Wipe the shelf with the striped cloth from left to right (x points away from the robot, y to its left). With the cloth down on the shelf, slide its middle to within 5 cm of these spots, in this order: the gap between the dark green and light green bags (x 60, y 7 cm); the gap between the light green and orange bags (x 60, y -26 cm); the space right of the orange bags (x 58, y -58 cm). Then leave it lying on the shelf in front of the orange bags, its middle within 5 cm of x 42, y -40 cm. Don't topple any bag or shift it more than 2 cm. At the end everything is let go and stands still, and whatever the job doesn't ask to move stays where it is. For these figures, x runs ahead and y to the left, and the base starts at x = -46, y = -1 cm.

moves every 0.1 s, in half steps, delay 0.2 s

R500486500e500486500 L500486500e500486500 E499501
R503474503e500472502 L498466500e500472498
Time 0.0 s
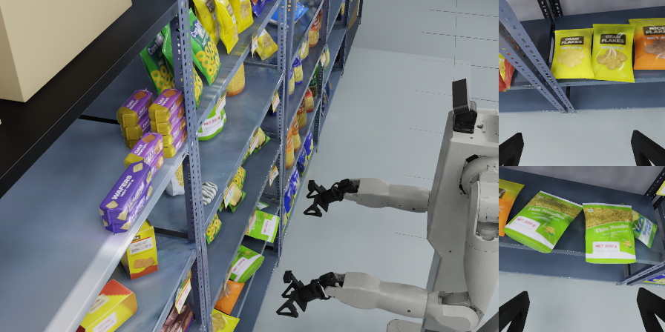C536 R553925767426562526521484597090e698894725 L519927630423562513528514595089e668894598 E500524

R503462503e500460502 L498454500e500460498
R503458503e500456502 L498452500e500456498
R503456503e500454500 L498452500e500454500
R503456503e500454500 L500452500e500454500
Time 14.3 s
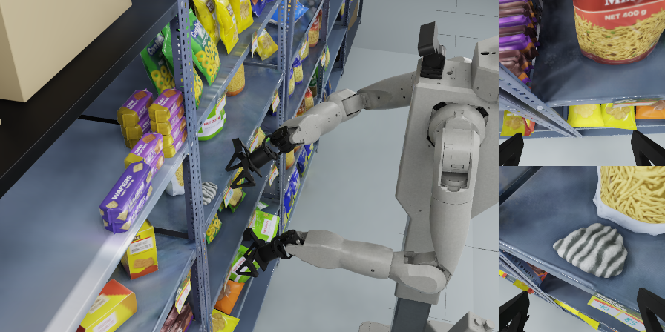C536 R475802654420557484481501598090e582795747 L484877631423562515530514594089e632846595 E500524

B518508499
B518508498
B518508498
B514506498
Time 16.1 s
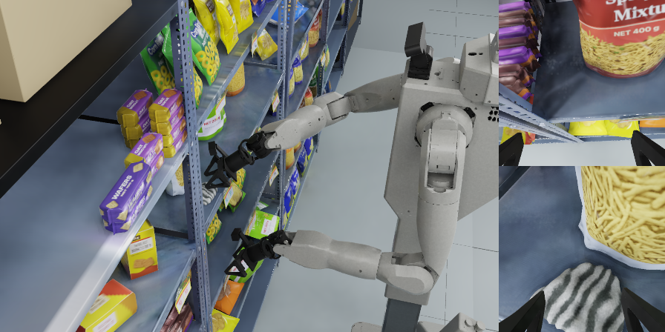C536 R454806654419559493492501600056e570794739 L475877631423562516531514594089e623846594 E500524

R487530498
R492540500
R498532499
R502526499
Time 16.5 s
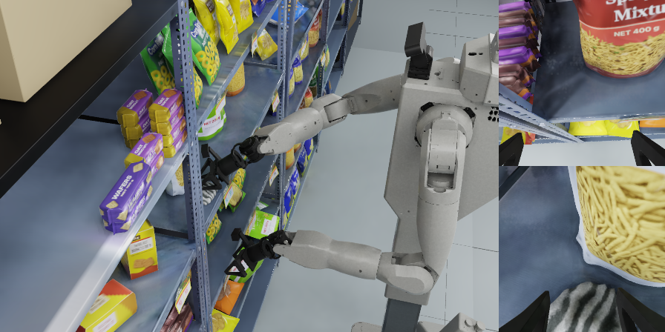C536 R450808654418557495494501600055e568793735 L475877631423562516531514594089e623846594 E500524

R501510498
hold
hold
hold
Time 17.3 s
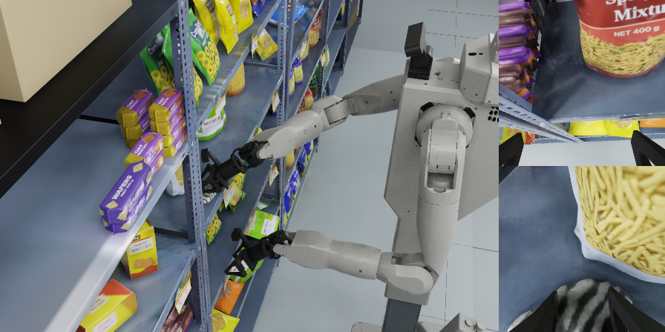C536 R450812654418556495495502600031e569795735 L475877631423562516531514594089e623846594 E500524

R502500499501500498471
R500498500500500500471
R507500510
R516502520500498500490
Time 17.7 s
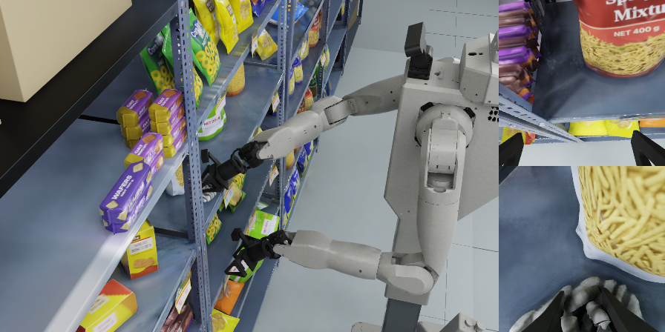C536 R450812654418557494494502600031e569795735 L475877631423562516531514594089e623846594 E500524

R525506537
R529508550500498500490
R531508566
R531504580501498498490
R523502602501502498490
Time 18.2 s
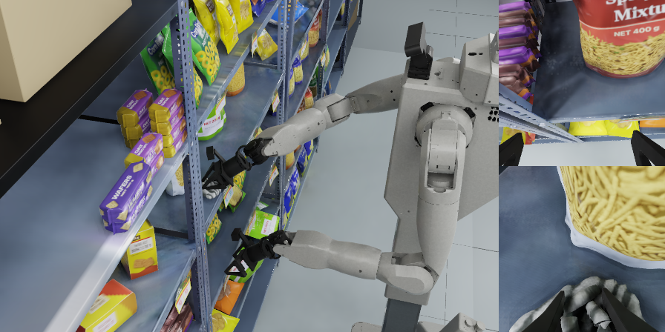C536 R455812660418556492492502600031e574796744 L475877631423562516531514594089e623846594 E500524

R512498621e545500577
R494500631502508499490
R478500633502510499490
R460494620502510501490
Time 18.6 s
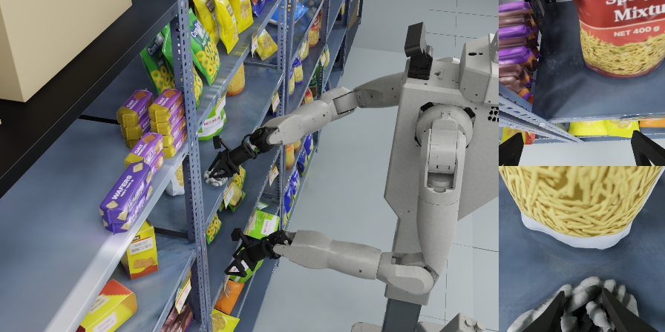C536 R458813677419557492492503600030e579796755 L475877631423562516531514594089e623846594 E500524

R447494613504512501490
R429492600504514501490
R418492584502514499490
R403492561502514499490
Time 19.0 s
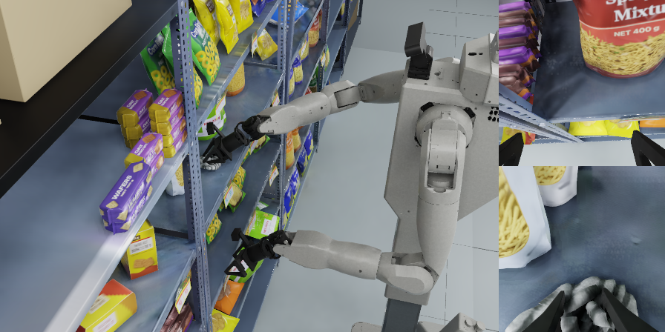C536 R449813700418558498500503600030e581793761 L475877631423562516531514594089e623846594 E500524

R393490539502512501490
R395490518501510502490
R404492507501508502490
R431494499501506502490
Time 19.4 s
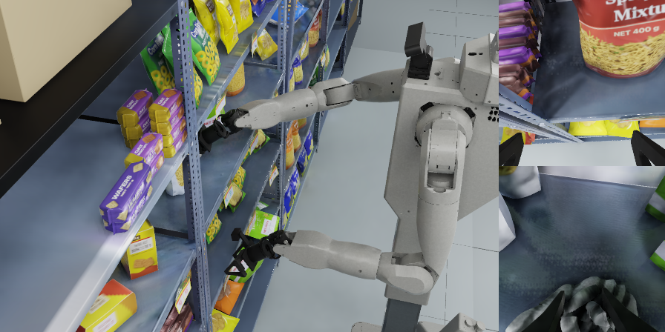C536 R429813712419558506509501600030e573787754 L475877631423562516531514594089e623846594 E500524

R455500494
R491502490
R517504495
R556506499
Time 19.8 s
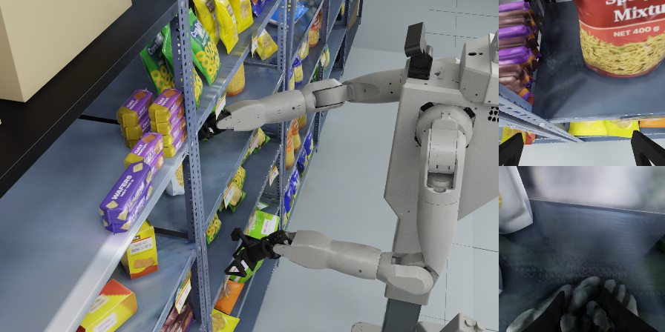C536 R419813711419557508511502599030e567784746 L475877631423562516531514594089e623846594 E500524

R581506500
R605508503
R617508510
R622506519
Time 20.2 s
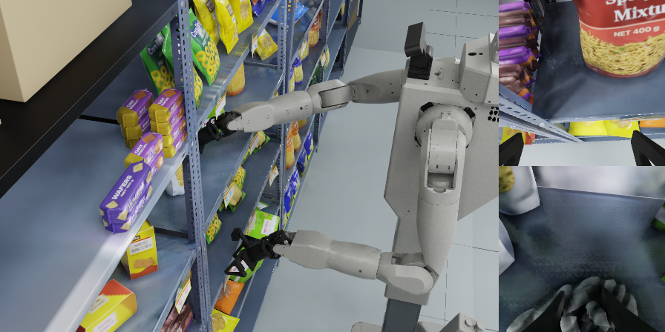C536 R433813710418557508511502599030e575789755 L475877631423562516531514594089e623846594 E500524

R623506529
R614504548500502500490
R606504563
R595502583
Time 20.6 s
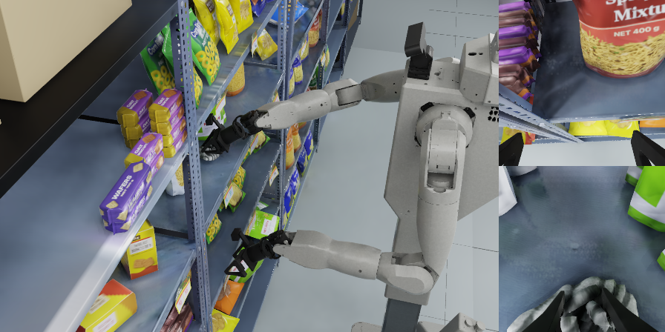C536 R453813712418557508511502599030e588794768 L475877631423562516531514594089e623846594 E500524

R588502597501504498490
R578502613
R572502619
R560498622502504499490
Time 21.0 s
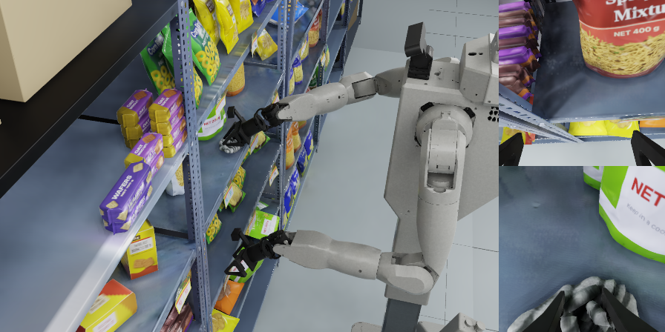C536 R471813726418557508511502599030e604794783 L475877631423562516531514594089e623846594 E500524

R554498628e590468559
R543498629
R535498629
R521492631
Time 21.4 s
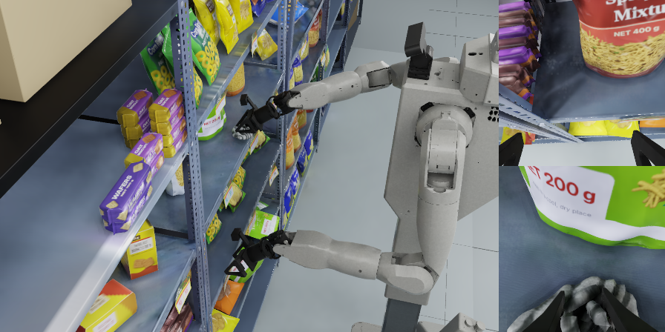C536 R482813752419558509513503599030e622788796 L475877631423562516531514594089e623846594 E500524

R510490635
R491492634
R474492628
R452490609502500501490
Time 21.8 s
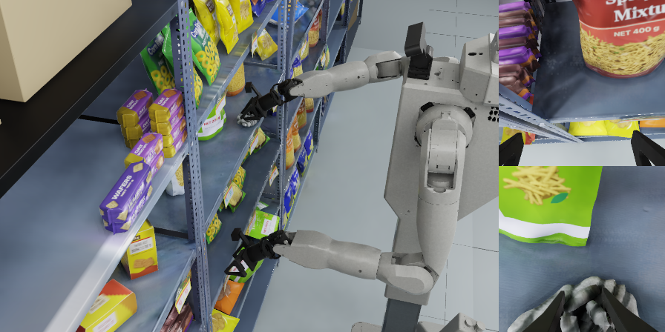C536 R484813775419558508512503599030e630782802 L475877631423562516531514594089e623846594 E500524

R439490584
R417490557502496501490
R399490533502492499490
R382490511500492500490
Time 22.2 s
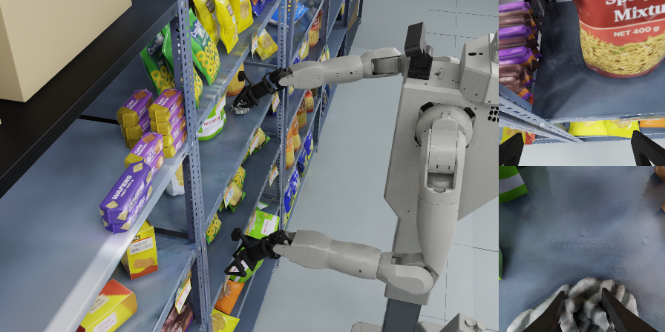C536 R474813794419557508511502599030e625780801 L475877631423562516531514594089e623846594 E500524

R376490496501492502490
R382488482501492502490
R394492479501492502490
R422492481
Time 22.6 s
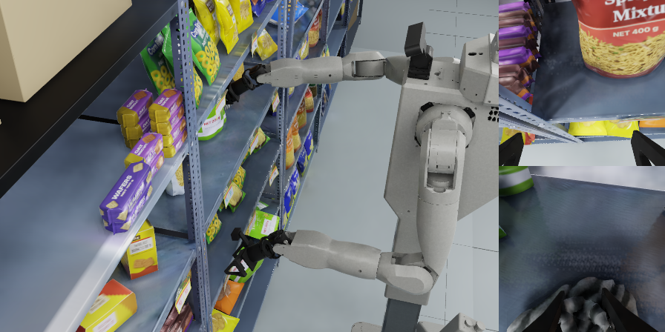C536 R452813796418558504506501600030e607779793 L475877631423562516531514594089e622846594 E500524

R448498486
R474500491
R491498496
hold
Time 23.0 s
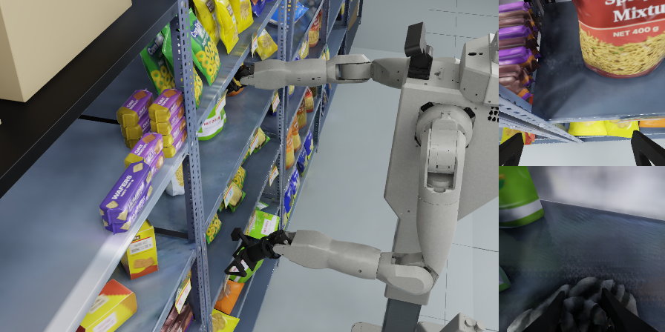C536 R441813793418557502504501600030e595778786 L475877631423562516531514594089e622846594 E500524

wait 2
R511500501
R523504502500502500490
R555506509500508500490
R579506513499514498490
